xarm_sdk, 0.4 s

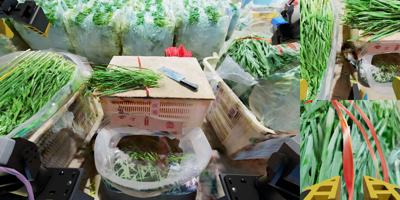R 507 -546 218, 66 -25 -71, -13 -97 22, 21. L 279 346 306, 45 -2 -89, -1 -100 2, 93. Camera -73 -1 404, 72 2 -69, 4 -100 0
right.set_servo_cartesian([507.4, -545.9, 217.8, 163.0, -42.1, 4.0])
right.set_gripper_position(188)
left.set_servo_cartesian([279.4, 345.7, 305.9, 179.0, -26.9, -0.1])
left.set_gripper_position(850)

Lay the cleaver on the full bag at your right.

right.set_servo_cartesian([502.2, -498.4, 229.6, 165.4, -41.3, 8.5])
right.set_gripper_position(442)
left.set_servo_cartesian([279.2, 345.7, 305.9, 179.0, -26.9, -0.1])
